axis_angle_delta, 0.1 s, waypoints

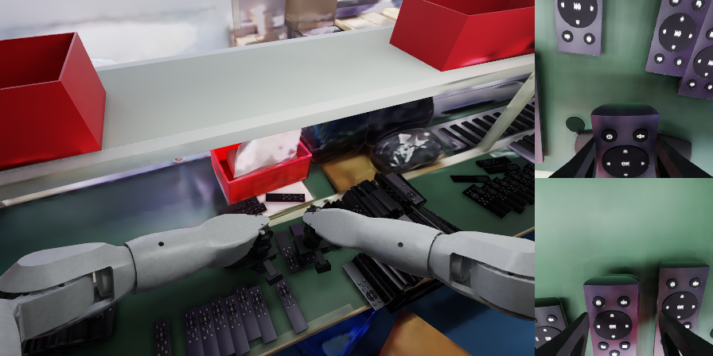R 595 -84 53, -1 0 -100, -28 96 0, 55. L 543 83 91, 2 0 -100, -49 87 -1, 42. Base. Camera 159 62 906, 69 0 -73, 0 -100 0

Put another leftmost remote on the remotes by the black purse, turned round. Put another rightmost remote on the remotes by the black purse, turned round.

right position: 0.0 -1.0 2.5; rotation: 0.37 -0.81 -0.45 1.4; gripper: 5.6
left position: 0.1 -2.0 -0.6; rotation: 0.07 0.16 -0.98 6.2; gripper: 0.0
base: 0.0 0.0 0.0
